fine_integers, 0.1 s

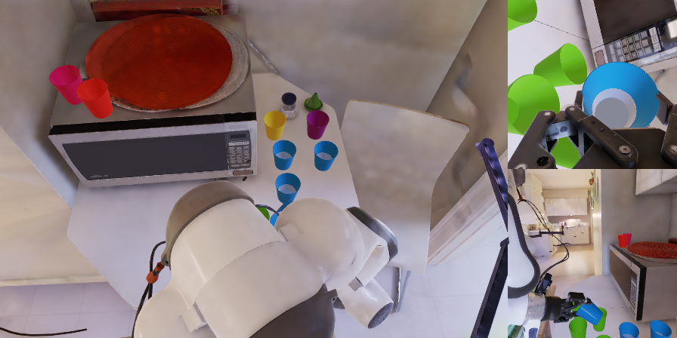R 331 -211 174, 84 36 -41, 51 -23 83, 76. Camera -96 -73 1093, 54 -7 -84, -13 -99 0
33075,-21146,17421,16712,16534,14208,7639

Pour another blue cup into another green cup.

32780,-20717,16632,13051,17438,13832,3686
